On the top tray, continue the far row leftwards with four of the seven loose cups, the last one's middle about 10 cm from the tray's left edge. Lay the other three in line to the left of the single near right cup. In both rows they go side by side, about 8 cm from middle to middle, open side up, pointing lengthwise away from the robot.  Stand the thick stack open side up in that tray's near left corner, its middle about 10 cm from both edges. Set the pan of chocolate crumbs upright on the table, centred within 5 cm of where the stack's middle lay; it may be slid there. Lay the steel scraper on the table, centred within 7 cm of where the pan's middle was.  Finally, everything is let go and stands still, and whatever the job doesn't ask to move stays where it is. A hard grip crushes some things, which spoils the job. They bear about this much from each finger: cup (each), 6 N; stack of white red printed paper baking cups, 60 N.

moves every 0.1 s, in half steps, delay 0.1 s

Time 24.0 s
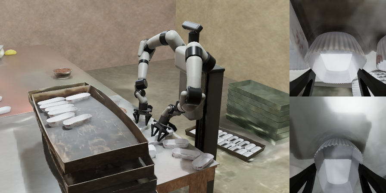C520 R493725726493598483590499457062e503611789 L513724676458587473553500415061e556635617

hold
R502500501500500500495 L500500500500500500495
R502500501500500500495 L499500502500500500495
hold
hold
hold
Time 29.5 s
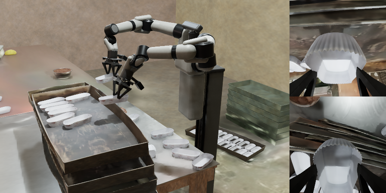C520 R448638709492599487571496429059e502573769 L462642627458586471543491410057e564580614

R449506471502510505500 L448516462503502503500
R451510471501512504500 L448518462505500504500
R453518470499512502500 L448520462
R453520470499514502500 L448522462504500501500
R453526472499514502500e481514442 L447524466503500503500
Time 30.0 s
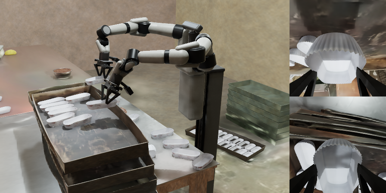C520 R435640704489599488562497421059e496576758 L449644615455585472545494411057e554585614

R457530472500514500500 L448526468505502504500
R461534473500512500500 L448530468
R463538474500512500500 L448532468504502501500
R478526484 L467524490
R481526487502504501500 L472526496
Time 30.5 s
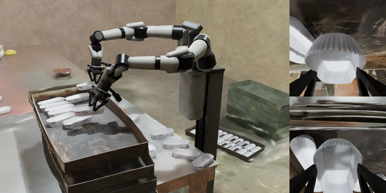C520 R425647699489598487551494414059e492581746 L436648604453584473547497412057e543592617

R477526487501504503500 L466522488502502501500
R480526486500504500500 L467526486
R491522490 L483524500
R495518490 L483522505
R493516489 L483518500504502501500
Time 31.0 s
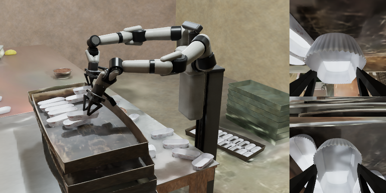C520 R421653698488598487547494412059e490586741 L430651600453584473547498412057e536596621

R493514489e501504479 L484520498
R496516492502500501500e503502480 L489522500
R495510492 L489520502
R493508489 L489518502
R493508491 L489518502
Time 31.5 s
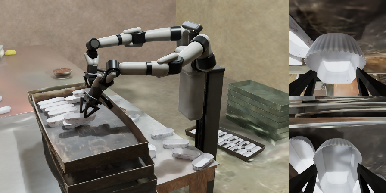C520 R420656697489599488547495412059e489587738 L427654598452584473547499412057e532598624

R493510491 L490518503
R496508492 L493514506
R499504491 L497512508
R500500494 L500508506
R500500494 L501508504
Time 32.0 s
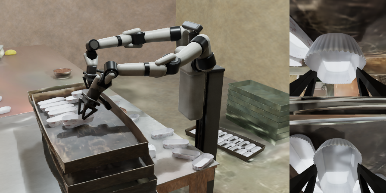C520 R418657696488599488547495412059e489589737 L425655598452584474547499412057e529599626

R500498494 L501508504
R499498496 L501508503
R499498496 L501508503
R499500496 L501504503
hold
hold
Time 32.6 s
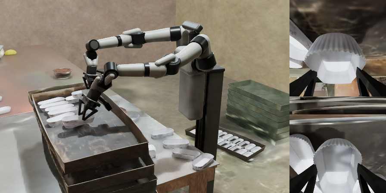C520 R419657696488599488547495412059e489589737 L425656598452584474546499411057e529600626

hold
hold
R501520496 L496514505
R503540492 L495530509
R506548496 L495538509
R504544501 L497538508
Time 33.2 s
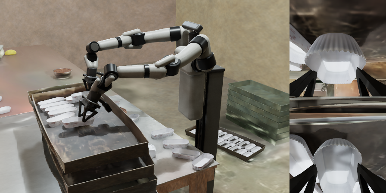C520 R419661694487598487548495412059e488590737 L425660598453584475547500412057e529601626

R501532503 L497526503
R502528505 L497520501
R504526508 L497516501
R504524508 L497514503
R503518510501502498510 L497510503499500502511
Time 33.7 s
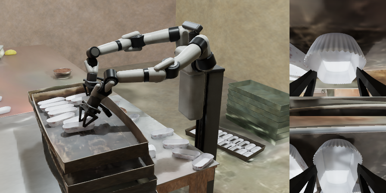C520 R418667692486598486548494412059e488593737 L425665599453584475547499412057e528604626

R505514510503502497510 L497504503499500502511
R502508511503502499506 L497500503500500500507
R499502508
R500500506
R497500508
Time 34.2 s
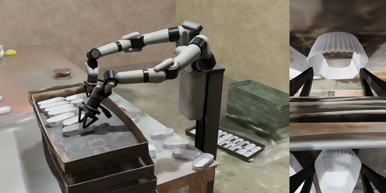C520 R420670693488598487547494412067e487594738 L425667599452584475546500411067e528604626

R504484508 L508476501498502499500
R508468507 L516454504
R515448512498496499500 L536436507496508494500
R525438513498494499500 L549424505493512491500
R536446519496494499500 L560438505494512487500
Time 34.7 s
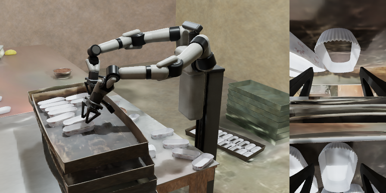C520 R422663694489598486548493413067e489590742 L429660602454586476542498409067e533600622

R539456523496494499500 L562452506494512487500
R542470526496492499500 L565466509492512486500
R542480526496492501500 L566472511492512486500
R547490522494494500500 L568474512491510488500
R551496519494494500500 L568476512493510489500
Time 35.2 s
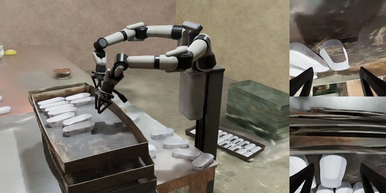C520 R433656700491598483555490417067e494581755 L445651607462590477530489405067e544591617

R550504516494496500500 L568482512493508489500
R551508512492496499500 L568486512493506491500
R550514510494498500500 L569490515493504491500
R550518510494498500500 L569492515494502493500
R547522505495500502500 L567494516493498495500
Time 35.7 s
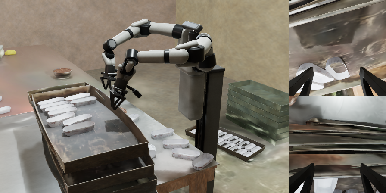C520 R446659703492597478558487420067e499577766 L462650612469592475522482404067e556583615

R545526506 L567500516495496496500
R545528506499502504500 L565504515494494498500
R544528503 L563508514496494501500
R544530501499502504515 L565512515496492501515
R541530498499504504515 L563514514497492501515
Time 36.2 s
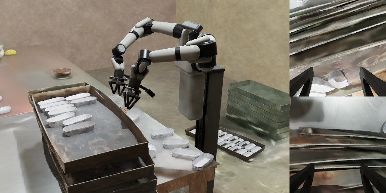C520 R458666703489596476558486420071e504576773 L479652617473592471524477405070e569578614

R545530499499504504508 L562518516497492503508
R543530499 L560520516499492504500
R543532499499502504500 L561524514499494504500
R541532498501504504500 L559524509499494504500
R543534499 L558528511501498504500
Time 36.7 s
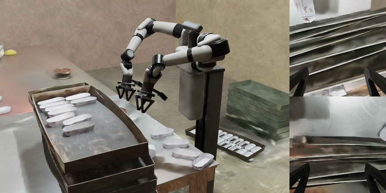C520 R468674702485596475557487419081e506577776 L495659623473591470529478407081e583577614

R544534497501502503500 L555528512
R546534498501502504500 L557532514503502503500
R548534498501504503500 L556534516506504502500
R546532496501504503500 L555536514508506503500
R547530494503502503500 L557540514508508503500
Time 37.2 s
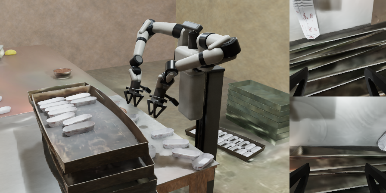C520 R479682701481595476554490417081e506579778 L509667627470591472527480406081e595577617

R549530494 L557542514508510501500
R550530493501500503500 L557540514510512502500
R552530491501502503500 L553540513510514502500
R555532490504500501500 L555540514509514499500
R551530489504500501500 L552540515511518500500
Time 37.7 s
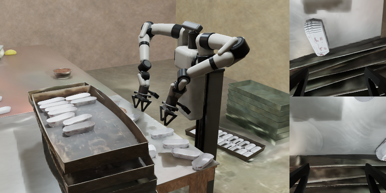C520 R490689700477595478552493415081e504582777 L523678630467593482516487402081e605578620

R553528490 L554542515511520500500
R557530491502500501500 L556544510511518500500
R554530492 L554546505511518500500
R557530489504500501500 L554546505509520499500
R553530490e476550485 L552546508509522499500
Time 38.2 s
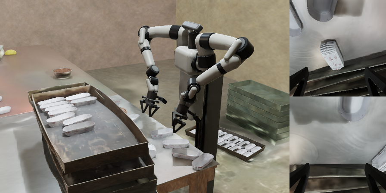C520 R502696698475595481550496414081e499589773 L537689634465593498497496400081e610580623

R555530488e477554487 L552548508510522497500
R554532492503500499500 L553550507510522497500
R536520494 L532532505507514498500
R532518493 L528528506505510498500
R527520495 L523530506506514500500
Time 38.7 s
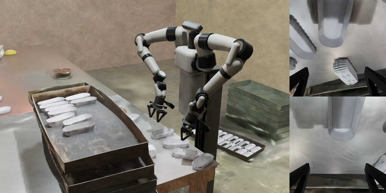C520 R512703697474595483550499413081e494600770 L548699636466594510481504402081e608581621

R533524497e492546497 L533536508507514498500
R522516499503500499500e498538506 L521522506503508497500
R515516501 L513518505503506499500
R507512498 L511520504
R504514499 L516522504503504499500
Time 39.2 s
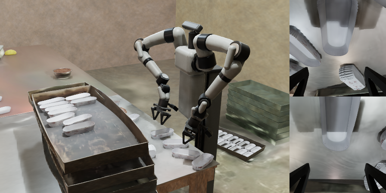C520 R517707697475595484550499413081e493607769 L552705637467593516473507404081e604583619

R510512497 L514518503
R509512499e501528509 L511516500501504498500
R511512500e504530512 L510516502
R510512502 L510514502500504500500
R506510502 L510514502
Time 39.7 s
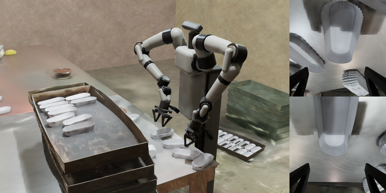C520 R520710696475595484550498414081e493612769 L555709638468593519471509405081e601584617

R499506502 L507510498
L503506497
L499502496
L501502496
L501502496
L501504496
L501502496
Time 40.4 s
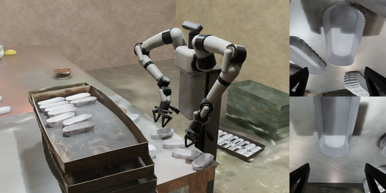C520 R519710696475595484550499414081e493613769 L556710638468593519470509405081e600586616

hold
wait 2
R495522502500508500500 L501524496
R492542505502514501500 L503542492
R498536506502510501500 L505536498
R506524496e506536507 L499528502
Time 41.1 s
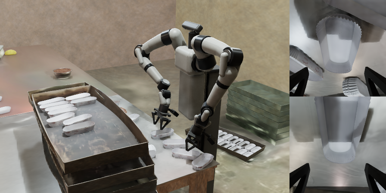C520 R518716698473595487545501411081e493617769 L557715637469593518469508405081e596588614

R504524495e509534512 L496528499
R504526499 L498526499
R502524507 L499522504
R501518503 L497518501
R501516496 L497516501
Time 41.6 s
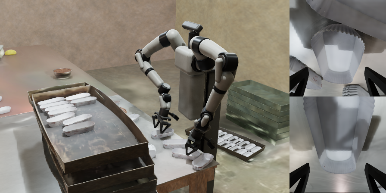C520 R518721698472595487544501410081e494624770 L557721637469593519469508405081e591593611

R502510494e507518509 L496512499
R503508491e507518509 L496512501
R503512497 L496514499e499514496
R503512503 L497512501e501514496
R502506501 L504504501
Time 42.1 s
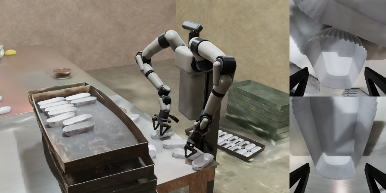C520 R518724697472595487544500410081e495627770 L555724637468593518469508405081e589596610

R503498497 L510500502
R503498497498500499479 L504498501501500498481
R503498497499500497479e504504508 L501498503501500498481
R503498497499500497490 L501498503501500498490
hold
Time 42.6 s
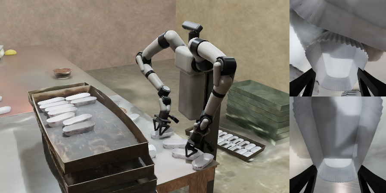C520 R518725697472595487544500410059e496628771 L556725637469593518470508405061e589597609

hold
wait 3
R500500500500500500495 L500500500500500500496
R501500498500500500495
hold
hold
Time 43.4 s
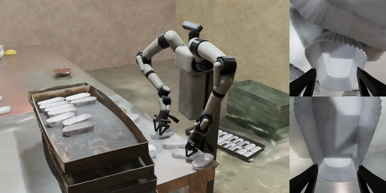C520 R518725697473595487544500410057e496627771 L556725637469593518470508405059e590596610

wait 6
R498480499 L498480499
R498460499 L496460499
R492436504 L493434495
R488424510 L492418493
R490450509 L492446493
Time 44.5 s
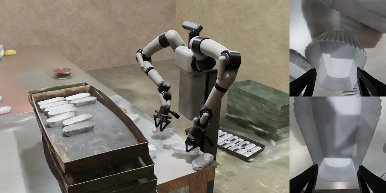C520 R519715696474595485544498410057e496623773 L556716638470593519470510405059e595590612

R490486509 L495482492
R496506511
R498506510
R498506510
R498506510
R497504508
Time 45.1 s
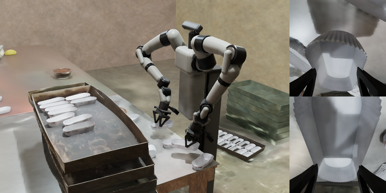C520 R518710696473595485544499410057e495618774 L555711637468593518470508405059e600586616

R499502504
hold
hold
hold
R490474498 L488468493500496500500
R481450495 L476438489501492503500
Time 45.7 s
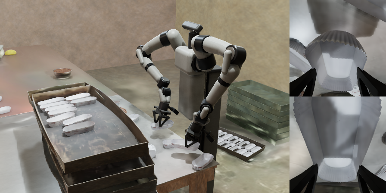C520 R518711697473596487544500410057e496617775 L556710637469593518470509405059e602585617

R460424487497498501500 L449408481501484509500
R448416485498498499500 L437398475501478509500
R441416487 L432396471501476509500
R442416483496498499500e516418510 L431400473502476507500
R444422484e516422504 L432406475502478507500
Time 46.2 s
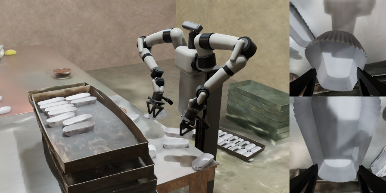C520 R507694695476596488544500410057e498604779 L544689631464592514484509402059e614579626

R439420482496496501500 L432410477502482507500
R439424482 L435416474502482505500
R439432486498498499500 L434420472501484504500
R442434485 L434428476501488504500
R442434485498496499500e510456489 L435434474501490503500
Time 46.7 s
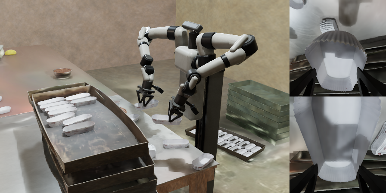C520 R493675692477597487545499411057e501589780 L527667625458590510499511401059e616577627

R443438486e509458486 L441440470502492501500
R441436481497496501500 L440444472500494500500
R449440475496494499500 L443454475
R453446478496494499500 L444456478501498498500
R454452481496496501500 L445460476
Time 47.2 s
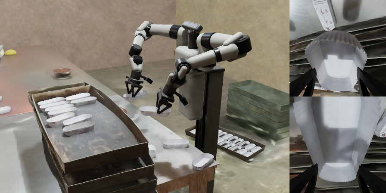C520 R477661690478597487546499411057e502582778 L513654617457590509506512401059e607575622

R456456480496496501500 L443464475
R457462478497494501500 L444470478503502499500
R459464479497494501500 L444474479
R460468477 L441480481503500497500
R455470477 L440482482
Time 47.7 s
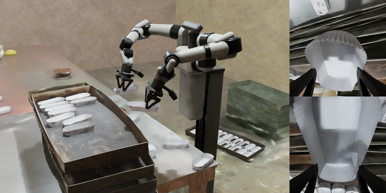C520 R464651687478596486548498412057e500581774 L499644608457590507506511401059e594575617

R454474475497496501500 L439486482503500497500
R454478475 L437488481503498497500
R452482474497496501500 L436494483503496499500
R452488474497498501500 L434496482500494500500
R452492474 L435502480500492500500
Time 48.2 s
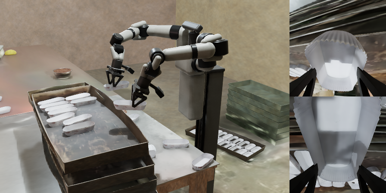C520 R451644683477596484549497413057e495582766 L483640601458590507510512401059e579577613

R450494473497498503500 L433504480499490502500e442528489
R449498471 L434508482499488502500e444528490
R452502469 L437514481499486502500
R455506466497498501500 L439518482497484501500
R455508465 L433512486498482506500
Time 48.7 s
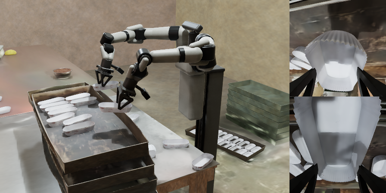C520 R436643678474595483548498412057e490586757 L467640593455590499521509403059e565582612

R455512465496498501500 L430512487498482506500
R455516465 L430518483498482506500
R460522464496498501500 L431522485498482506500
R460526464 L432526488495482507500
R464534465 L435528487496484505500
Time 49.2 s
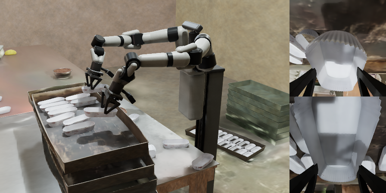C520 R422646673472594482546497411057e486593744 L451644587452587488536507407059e551587615

R468538465494498498500 L435530487498484506500
R480548467495496496500 L439538486496484505500
R487554472 L442546489497488503500
R499538478 L465532498500494500500
R509534480 L474536507
